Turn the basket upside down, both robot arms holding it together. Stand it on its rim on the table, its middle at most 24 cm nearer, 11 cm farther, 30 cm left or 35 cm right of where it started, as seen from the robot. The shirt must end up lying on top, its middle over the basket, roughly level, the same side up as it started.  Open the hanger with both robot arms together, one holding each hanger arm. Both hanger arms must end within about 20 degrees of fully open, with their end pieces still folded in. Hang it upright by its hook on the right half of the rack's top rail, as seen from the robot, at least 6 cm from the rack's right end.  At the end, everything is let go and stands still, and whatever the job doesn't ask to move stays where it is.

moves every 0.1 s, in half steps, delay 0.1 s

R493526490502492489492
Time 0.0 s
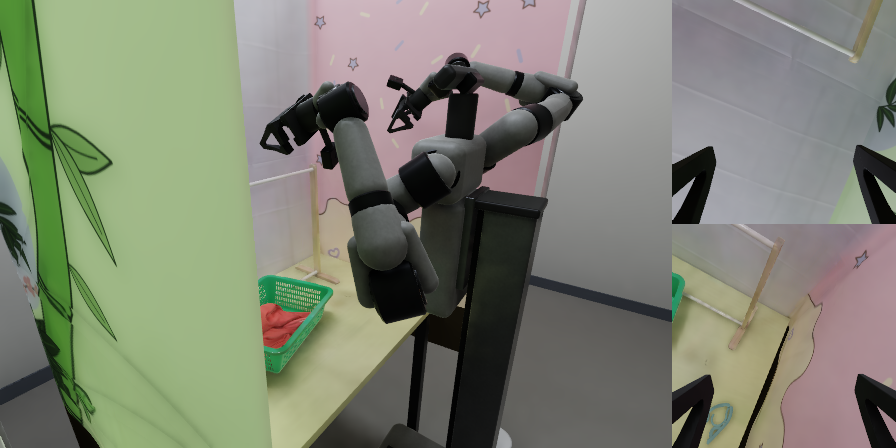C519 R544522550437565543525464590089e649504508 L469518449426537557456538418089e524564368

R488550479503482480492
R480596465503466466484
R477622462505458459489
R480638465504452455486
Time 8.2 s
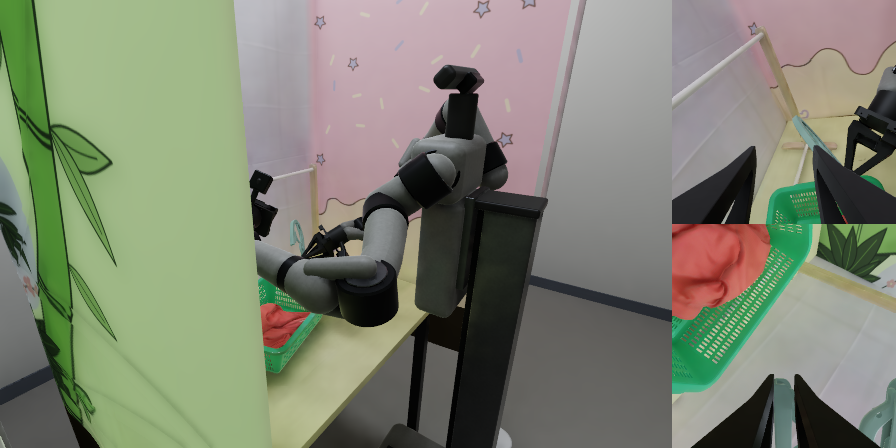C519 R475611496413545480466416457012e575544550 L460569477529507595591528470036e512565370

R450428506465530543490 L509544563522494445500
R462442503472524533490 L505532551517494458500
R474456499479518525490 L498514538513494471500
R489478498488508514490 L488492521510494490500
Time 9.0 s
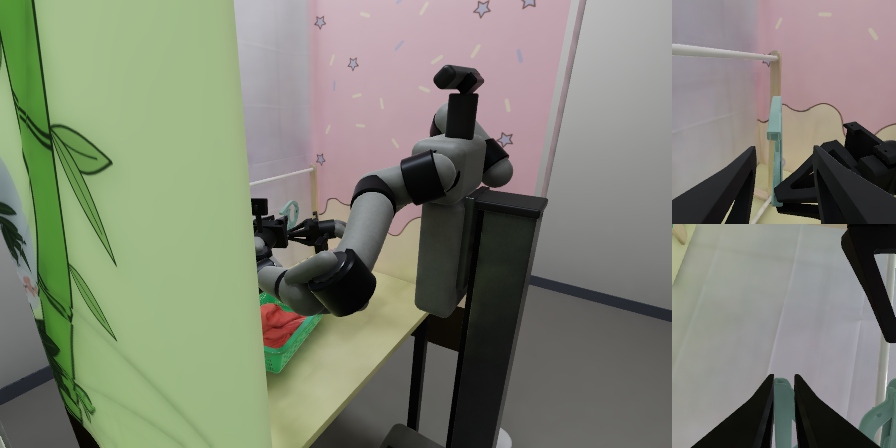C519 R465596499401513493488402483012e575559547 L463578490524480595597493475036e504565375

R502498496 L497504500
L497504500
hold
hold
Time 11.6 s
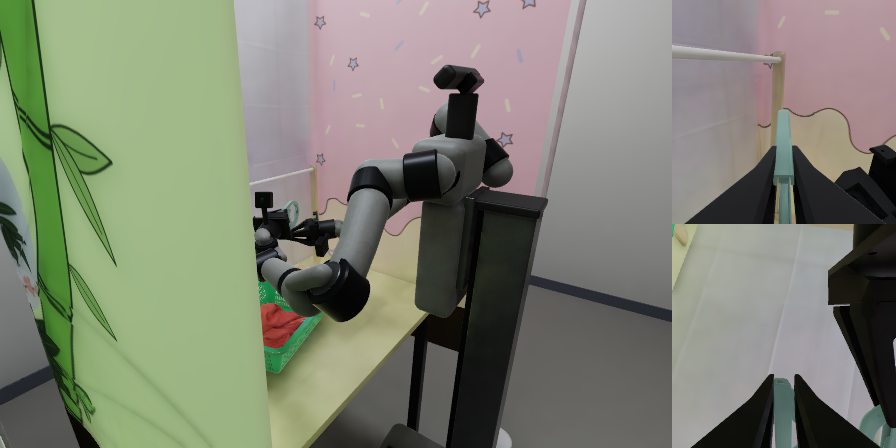C519 R465596499401513493488402484012e575559547 L465578502523480595597493475010e502571382

hold
R496510501510502497490 L495492496491502504500
R491520501520502498490 L491484494481504509500
R484536499536502496490 L480472492465506516500
R480544502548504495490 L475462493455508520500
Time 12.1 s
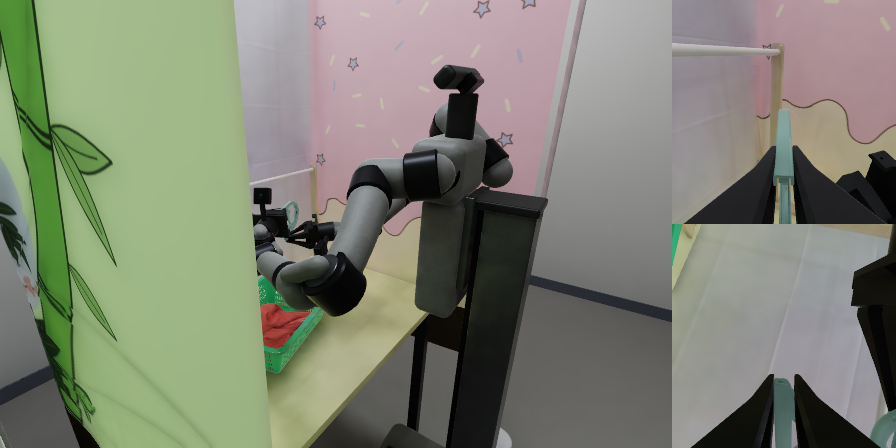C519 R464599499401515495486404475012e572559546 L463576501526490596596493474010e500566381

R477542506551504495490e451492481 L475458496450508524500
R477538509550504494490e450488479 L477458499452508525500
R479536515550504494490 L482462503453506527500
R479532518550506494490 L487460507454508528500
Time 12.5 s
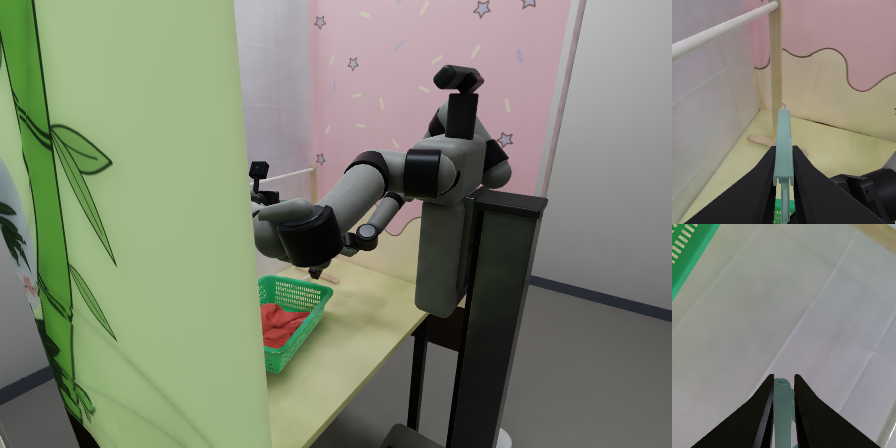C519 R460609501402521505480419444012e563557542 L459570501530526592595497470010e492546380

R481526521551506492490 L490464510454508528500
R480522524550508491490 L493462515456508527500
R480512527550508494490 L497464520458508528500
R478508528550510494490 L500464520458508528500
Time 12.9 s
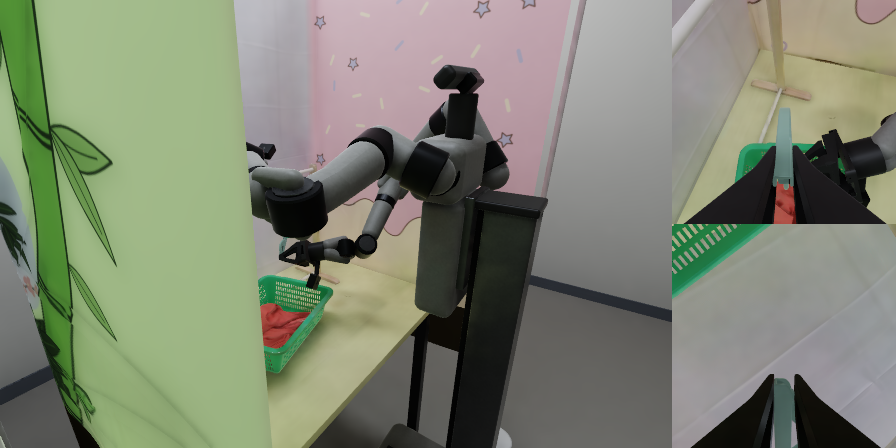C519 R458618506405525519471449419012e553553536 L458565502525565572593503464010e486536389

R482504530550510491490 L504472522458506528500
R484498529547510490490 L503474525457506529500
R485494531547510490490 L504478526458506531500
R484490529549510489490 L506484525458504531500
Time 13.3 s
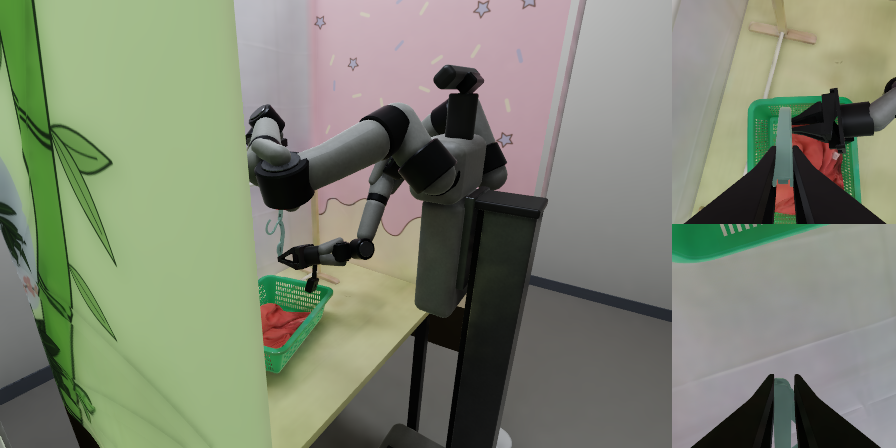C519 R457621512409524534461481410012e546548531 L458563505513588546591508459010e481528402

R487486527549512489490 L508488524458504531500
R489480525549514489490e486480488 L508492524458504531500
R490476524548514488490e492480496 L508498524459502532500
R496474525545514487490 L510504525459502532500
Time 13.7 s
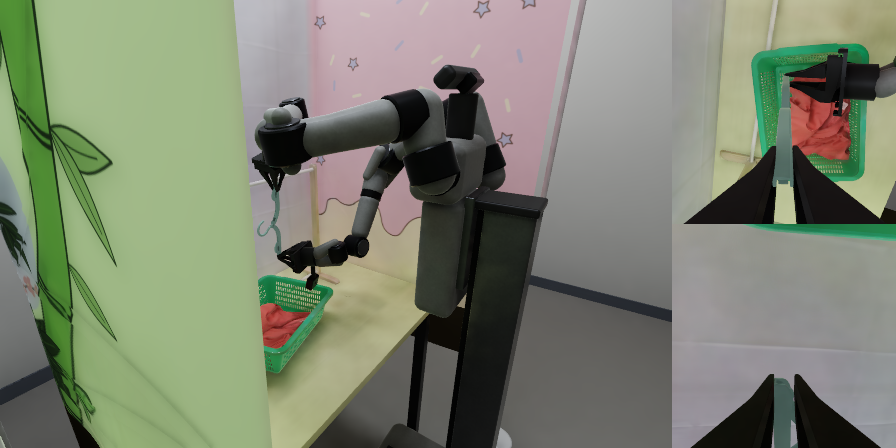C519 R456619517415519549454518413012e541543527 L459565508493598516588513455010e481515418

R498478521536512491490 L510506520467502526500
R497478512527508493490 L506504515476500518500
R496486505515504497490e502496503 L503500510490500510500
R498492504504504499490e506504508 L501496504e511482512
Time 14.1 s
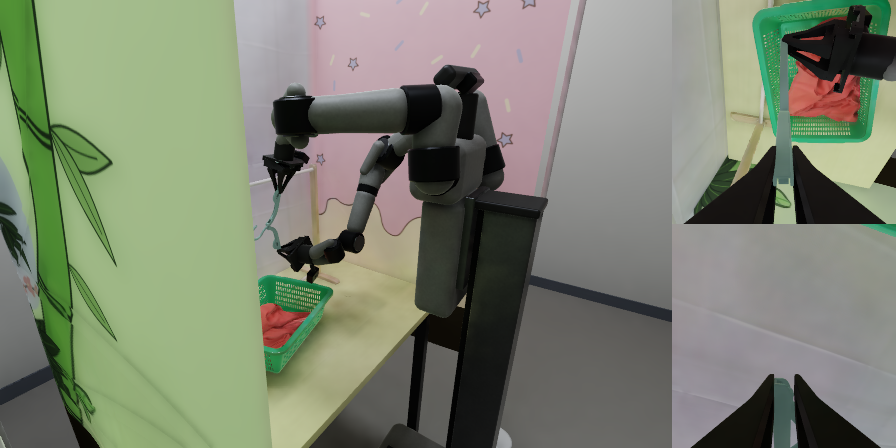C519 R455616520419513557451538421012e540540525 L460567510481598498586516452010e484507430

R500496503 L500496503e507486503
hold
hold
hold
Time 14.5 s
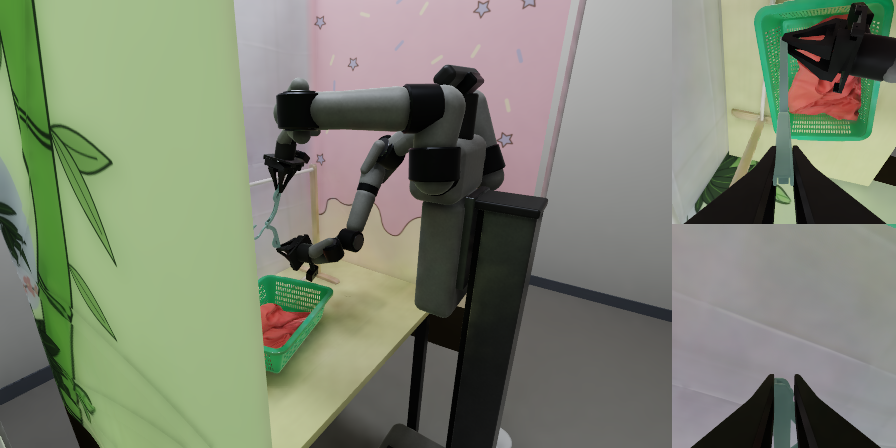C519 R455616520419513557451537421012e540540526 L460566510480598498587517453010e485506431

L500500500497502500522
L498498501498502501522
L500500500500502500515
L502504499
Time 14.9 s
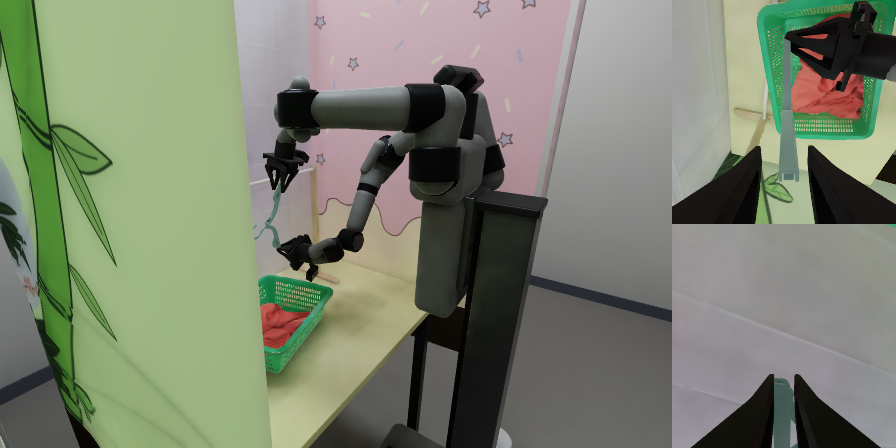C519 R455616520419513557450537422012e540540526 L459566511479598498586517452031e486505431

hold
hold
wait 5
L500492493500500500507
L498484487500502500507
